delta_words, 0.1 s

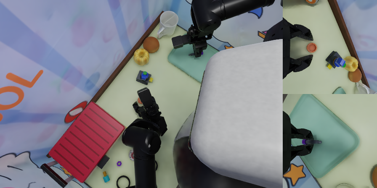R 310 853 414, 22 97 4, -17 0 98, 13. L 3 836 141, -23 83 51, 92 1 40, 54. Camera 871, 0 98 21, 100 0 0

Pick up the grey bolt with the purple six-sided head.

R left 1 near 1 tipaway 0 close 13 L right 6 up 9 near 7 tipaway 0 open 1
